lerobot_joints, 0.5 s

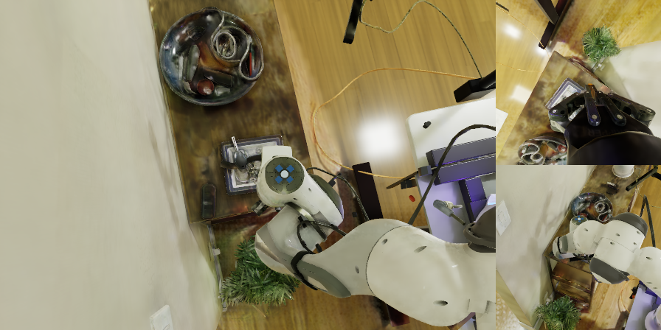R joints 15 42 -32 -124 52 153 -2, 494 -194 81, 1 0 -100, 83 56 1, 9. Camera 578 -98 1228, -4 -16 -99, -98 20 0
{"j1.pos": 15.5, "j2.pos": 41.7, "j3.pos": -32.1, "j4.pos": -123.8, "j5.pos": 51.8, "j6.pos": 152.8, "j7.pos": -2.4, "grip.pos": 11}

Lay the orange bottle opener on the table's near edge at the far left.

{"j1.pos": 17.1, "j2.pos": 41.1, "j3.pos": -34.1, "j4.pos": -124.5, "j5.pos": 50.2, "j6.pos": 151.4, "j7.pos": -0.5, "grip.pos": 0}
